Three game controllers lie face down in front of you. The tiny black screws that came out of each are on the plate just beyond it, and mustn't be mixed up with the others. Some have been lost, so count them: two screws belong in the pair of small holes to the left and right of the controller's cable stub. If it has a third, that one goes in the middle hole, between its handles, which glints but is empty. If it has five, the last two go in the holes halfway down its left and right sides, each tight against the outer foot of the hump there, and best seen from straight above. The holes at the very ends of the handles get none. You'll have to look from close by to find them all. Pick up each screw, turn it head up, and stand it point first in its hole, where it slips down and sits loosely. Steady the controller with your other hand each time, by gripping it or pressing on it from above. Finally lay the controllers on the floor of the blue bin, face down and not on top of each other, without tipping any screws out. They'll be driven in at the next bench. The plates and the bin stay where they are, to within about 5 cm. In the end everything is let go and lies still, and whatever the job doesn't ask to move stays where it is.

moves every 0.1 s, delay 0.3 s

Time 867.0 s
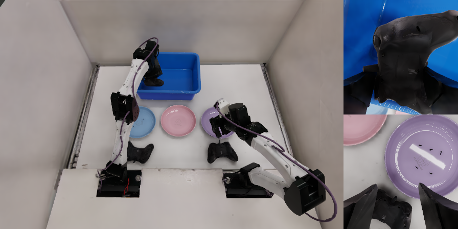C561 R556712355461572558584500555064 L467708429484586548594499534074

L500519507499497501490
L500506506
L500500505
L500499505
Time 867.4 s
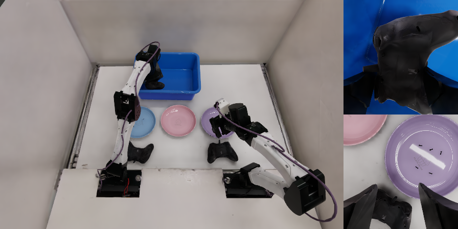C561 R556712355461572558584500555064 L467717429481588543592502539074

L499501505
L500501504
L500502503
L500505502
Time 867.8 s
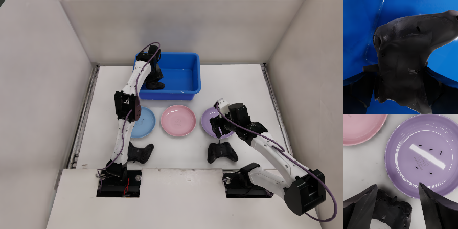C561 R556712355461572558584500555064 L467718430480588542592501540074

L501505502
L501503501
hold
L501498501
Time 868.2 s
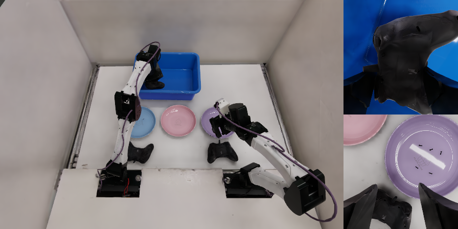C561 R556712355461572558584500555064 L467717431479588543591502540074

L501497501
L501498500
L501498500
L501498500
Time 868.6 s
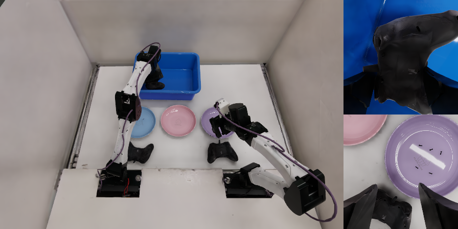C561 R556712355461572558584500555064 L467719431479588543591502540074

L500498499
L500498499
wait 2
L501503503502500500490
L502509508504499499490
L503518510504499499490
L503522509505499499490
L502520505504500499490
L501518502503500499490
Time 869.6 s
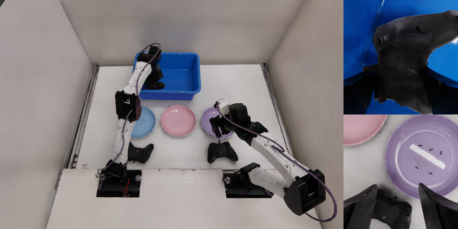C561 R556712355461572558584500555064 L467720432479587545591501541074

L500508500503500499490
L500501501503500499490
L499498498
L499498495501500500490
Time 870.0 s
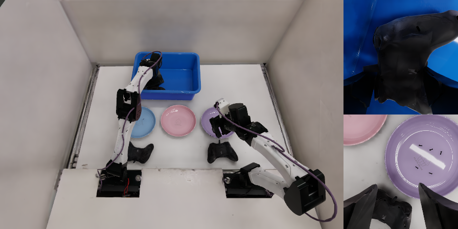C561 R556712355461572558584500555064 L467733432479588542591503541074

L498497494
L498497494
L498497494499500500505
L498497494
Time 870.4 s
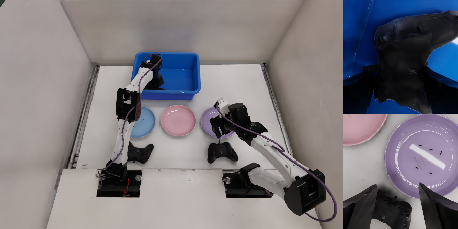C561 R556712355461572558584500555064 L467735433479587544591501541074

L498497494499500500508
L498497494
L498497494499500500514
L498497495
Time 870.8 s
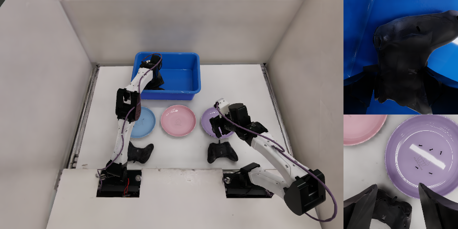C561 R556712355461572558584500555064 L467735433479587544591501541074

L499497496499500500505
L499501497498500500495
L499505496497500501508
L499507496497500501512
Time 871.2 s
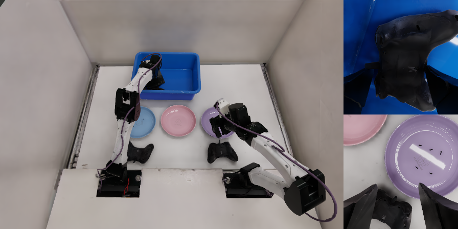C561 R556712355461572558584500555064 L467733432479587545591501541086

L499500497498500501510
L500493499
L499484497498500501500
L499474497498500501500
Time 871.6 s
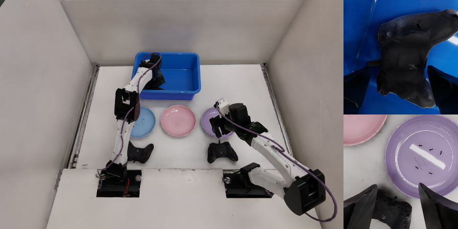C561 R556712355461572558584500555064 L467732432479587545591501541093

L501470501500500500500
L501475503
L501489501
L500503499
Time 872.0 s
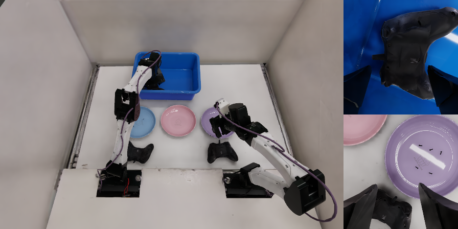C561 R556712355461572558584500555064 L467727431479587544591501541094

L499517496495500501500
L500522497495500501500
L500521499496500501500
L500520500496500501500
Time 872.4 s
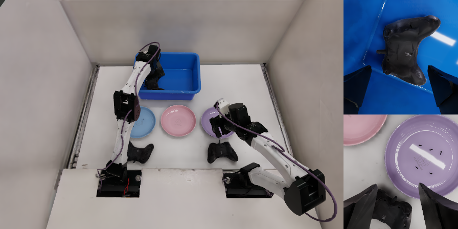C561 R556712355461572558584500555064 L467717432480586548591498541094

L501518500497500501500
L501515500
L501507500
hold
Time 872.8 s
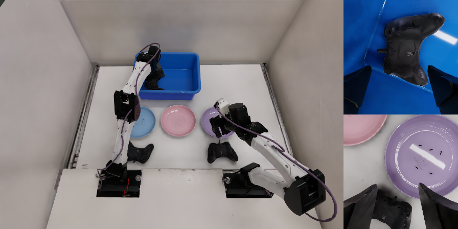C561 R556712355461572558584500555064 L467719431479587545591500541094

L501497502
L501497502
L501496502
L501497502
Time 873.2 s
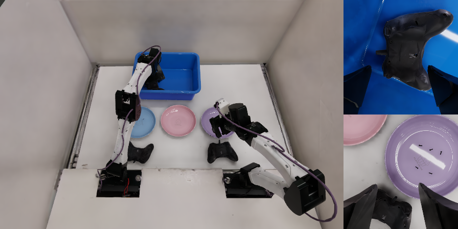C561 R556712355461572558584500555064 L467723431478588542591503541094

L501496501
L500496501
L500496500
L500496500
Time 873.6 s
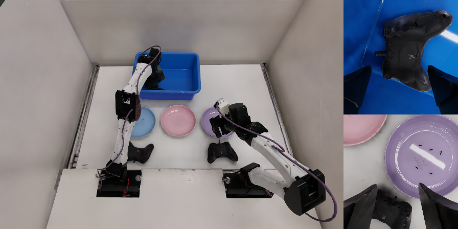C561 R556712355461572558584500555064 L467723431479588543591502541094

L500497500
L500496500
L500496500
L500489500502504500500
L500482500503508501500
L506456508511528503500
L513428517519546504500
L515414501521559501500
L514411485520564498500
L507435461512559498500
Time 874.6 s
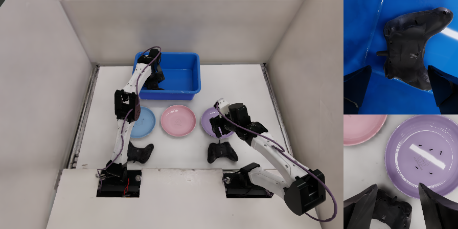C561 R556712355461572558584500555064 L467722431481587545595504532094

L503457451506553498500
L503480441500551500500
L506495431496552501500
L504501420495553502500
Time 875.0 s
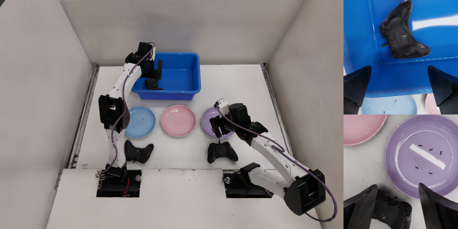C561 R556712355461572558584500555064 L468698423509579560598502482094

L500502410494553503500
L496504407493550505500
L494507409492547507500
L495517410491544509500
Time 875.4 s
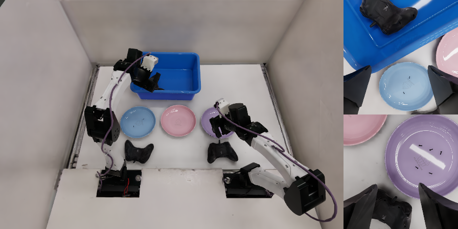C561 R556712355461572558584500555064 L466696403531582548582503443094

L495525410489541510500
L498532411489536511500
L499533414490532512500
L498538416491528514500
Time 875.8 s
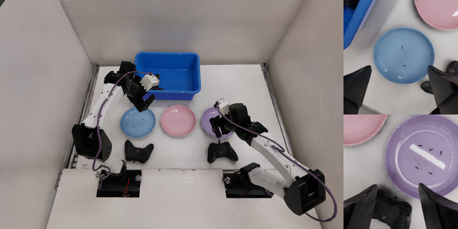C561 R556712355461572558584500555064 L462696381538587532557506418094

L494542419492525517500
L494544422493524517500
L494543426494522517500
L497538442496518512500
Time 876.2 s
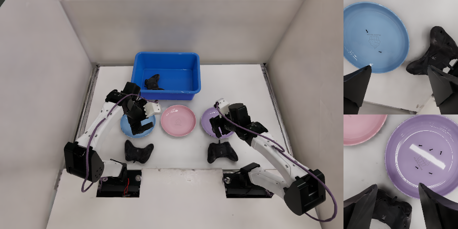C561 R556712355461572558584500555064 L461707351532594513526504404094

L500533458497513508500
L499527476496506504500
L499524486495503503500
L499516492495501501500
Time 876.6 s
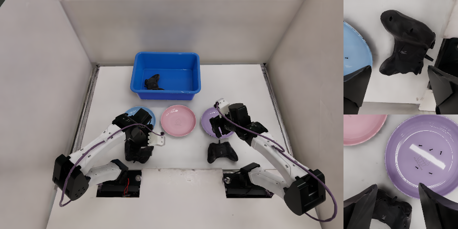C561 R556712355461572558584500555064 L461718331520598504501504400094

L501510494495500500500
L502506495495500500500
L502504495495501500500
L501504494495501500500
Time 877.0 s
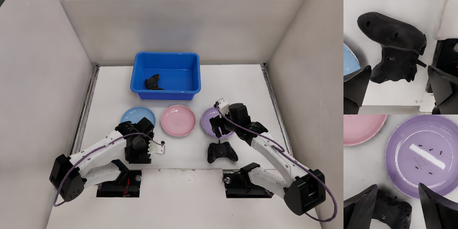C561 R556712355461572558584500555064 L460725325516599502495503400094

L500504493495501501500
L500504493495501500500
L501503494496500500500
L501502495496500500500
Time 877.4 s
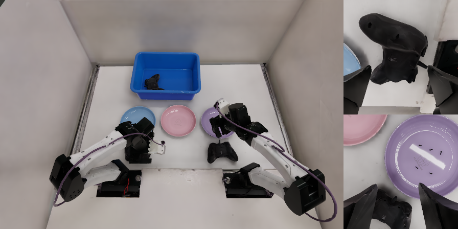C561 R556712355461572558584500555064 L460725326516599503495504400094

L500501496
L500500497
hold
hold
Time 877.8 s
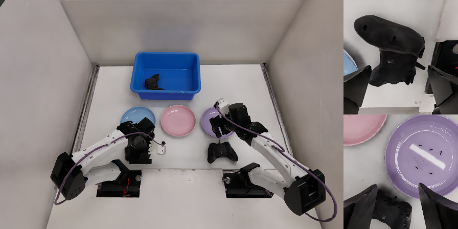C561 R556712355461572558584500555064 L460727325515599499494500400094

hold
L500505501502499499500
L501511503503499498500
L502520505503499497500
L506525509505499496500
L505525507503499498500
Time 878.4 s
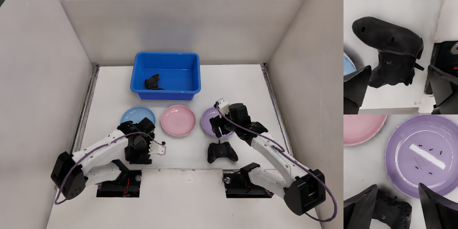C561 R556712355461572558584500555064 L460727324516599498494499400094

L502525503501499500500
L502516503
L503508505
L504502506503500498500
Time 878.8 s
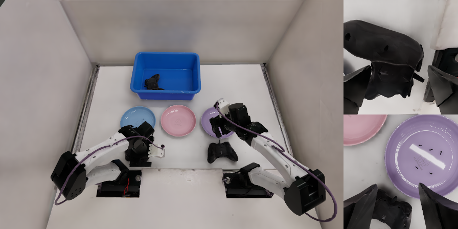C561 R556712355461572558584500555064 L459735323515599498495498400094

L505500507504500498500
L504500506503500498460
L503500505503500498460
L502500504502500499460
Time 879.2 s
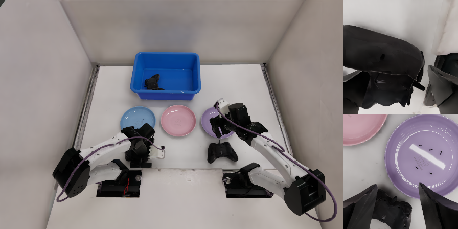C561 R556712355461572558584500555064 L459738322514599496495497400094

L501500503502500499460
L501500503501500499460
L501500502501500499460
L501492502
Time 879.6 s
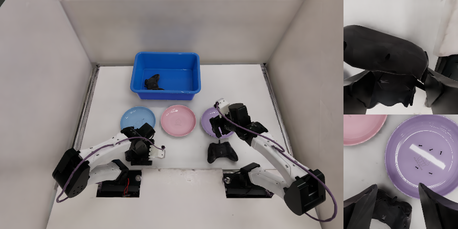C561 R556712355461572558584500555064 L459738323515599497495498400074

L501483502
L504471502
L507460503500501500490
L527458507501508500490
L543464509501516500490
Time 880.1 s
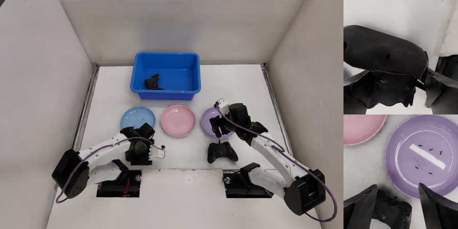C561 R556712355461572558584500555064 L459737324516599499495499400074

L559477509500524501490
L565485512500527501490
L568495514501523500490
L571499516503520497490
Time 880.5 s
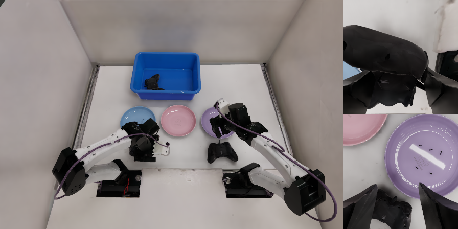C561 R556712355461572558584500555064 L468727326519598499485502401074

L557502512502513497490
L542504508501508499490
L524499505500504499490
L515493504501503499490
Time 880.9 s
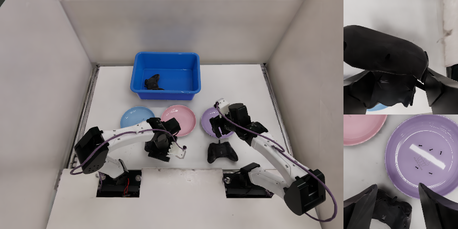C561 R556712355461572558584500555064 L486729329513599493465498406074

L511490503501502498490
L510489502501502498490
L509490503
L509490503
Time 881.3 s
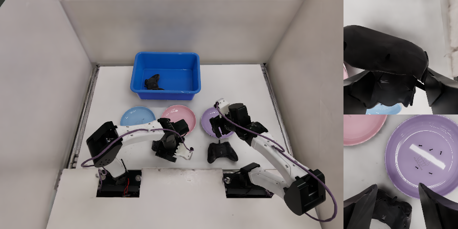C561 R556712355461572558584500555064 L492732330512599492461497408074

L507491502
L502496500
L498500497
L496501497
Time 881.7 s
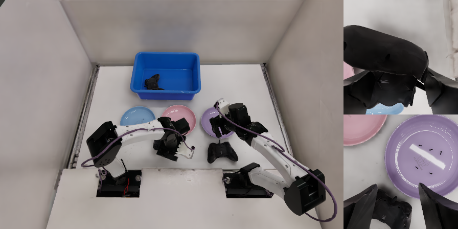C561 R556712355461572558584500555064 L494730331514599493461499408074

L497501498
L498500499
hold
hold
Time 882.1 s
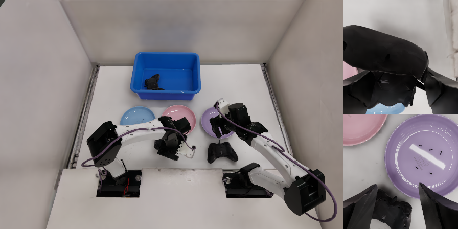C561 R556712355461572558584500555064 L495729331515599494460500408074

hold
L501509502501500498490
L502518504501499497490
L499525502500499499490
L495531498499500501490
L494525498
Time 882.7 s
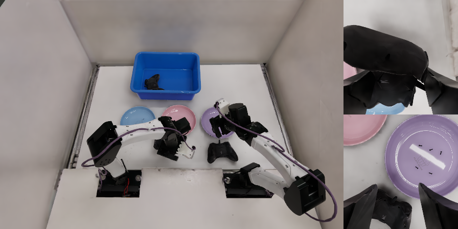C561 R556712355461572558584500555064 L495729331515599493459500409074

L496517499
L498509501
L498507501
L497507500500499500521
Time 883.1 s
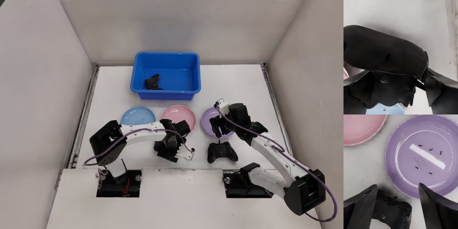C561 R556712355461572558584500555064 L494735330513599492459498409074

L496507499500499500521
L496507499500499501520
L496505499
L497503500
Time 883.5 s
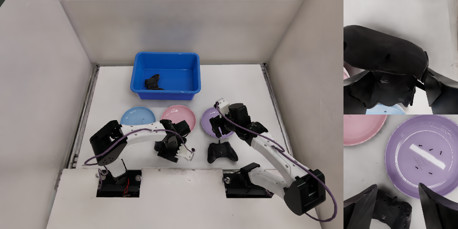C561 R556712355461572558584500555064 L495735331514599493459499409074

L498501501
L498501501
L498492501
L499483500
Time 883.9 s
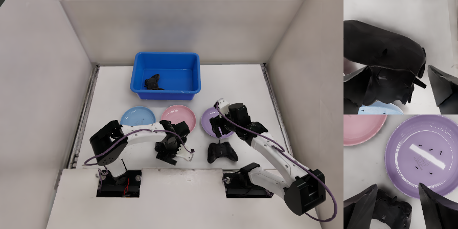C561 R556712355461572558584500555064 L494737330514599493459499409093

L492470498499493503500
L488457496498487506500
R490499498502492501500 L487451503501470505490
R481497496504484502500 L485453508503456505490
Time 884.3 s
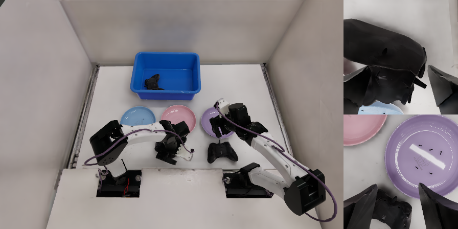C561 R556712355461572558584500555064 L494737330513599492459498409093

R459495488508466506500 L479460511503444506481
R440494479511449509500 L476463512502437507488
R430498470510441511500 L477466516502433507481
R432505464508439510500 L479467520502430506489
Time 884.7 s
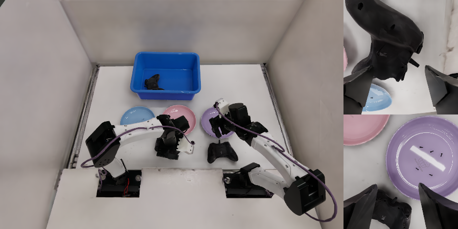C561 R555711355458570557581500559064 L491727331512599495483497402083

R436509459505440510500 L481472521502435505486
R439509456503439511500 L483477520502441504493
R441506456502440513500 L485482519500446504489
R443499460502442515500 L486486518499448504493
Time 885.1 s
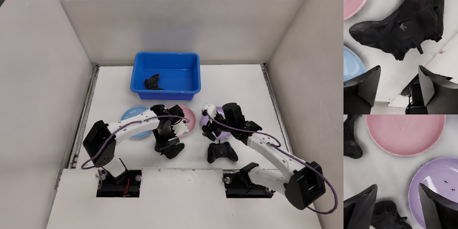C561 R539710351433562539549499587064 L486721335507600500536497407063

R443494463501444516500 L487488521498447504490
R444495462499445515500 L486490522498445504494
R453502468495457509500 L486491523497443504490
R465509474493469505500 L485492525497441503494
